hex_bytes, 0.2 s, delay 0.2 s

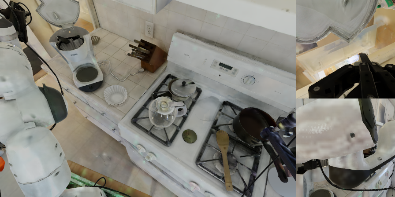R -622 386 780, 8 29 95, -36 90 -24, 0. Camera 779, 0 83 55, 100 0 0

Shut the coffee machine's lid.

8397F294C7FD7FA7FAFFF
